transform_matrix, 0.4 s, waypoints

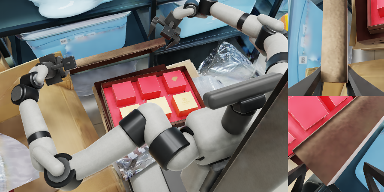R 525 -23 171, -6 58 -82, 62 66 42, 84. L 499 356 197, 48 -58 -66, -81 0 -59, 30. Camera -263 322 1082, 51 -19 -84, -34 -94 0
right matrix: -0.784 0.618 -0.060 0.525 0.479 0.663 0.576 -0.023 0.395 0.423 -0.816 0.171; gripper: 0.084
left matrix: -0.345 -0.807 0.480 0.499 -0.813 0.002 -0.582 0.356 0.469 -0.591 -0.657 0.197; gripper: 0.030

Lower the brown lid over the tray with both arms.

right matrix: -0.785 0.618 -0.046 0.521 0.486 0.660 0.573 -0.016 0.384 0.428 -0.818 0.167; gripper: 0.085
left matrix: -0.345 -0.806 0.481 0.499 -0.813 0.001 -0.582 0.356 0.469 -0.592 -0.656 0.197; gripper: 0.000
